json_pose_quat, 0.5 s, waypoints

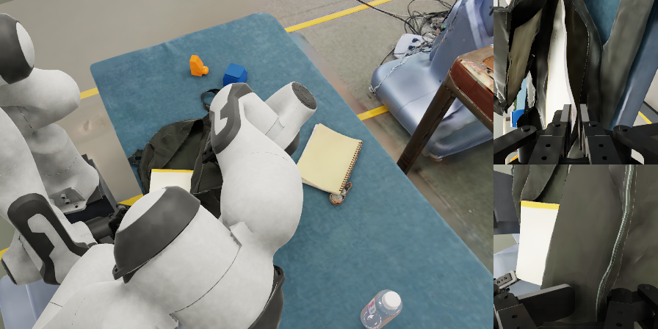R 370 24 157, -49 27 -83, 80 -25 -55, 0. L 147 37 62, 88 23 -41, -37 -19 -91, 6. Camera 172 -516 1048, 25 48 -84, 89 -45 0
{"right": {"position": [0.370, 0.024, 0.157], "rotation": [0.263, -0.781, -0.552, 0.126], "gripper": 0.000}, "left": {"position": [0.147, 0.037, 0.062], "rotation": [0.413, -0.687, 0.482, -0.353], "gripper": 0.006}}

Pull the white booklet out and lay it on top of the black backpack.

{"right": {"position": [0.369, 0.023, 0.157], "rotation": [0.261, -0.781, -0.554, 0.126]}, "left": {"position": [0.143, 0.035, 0.050], "rotation": [0.417, -0.688, 0.478, -0.353], "gripper": 0.030}}
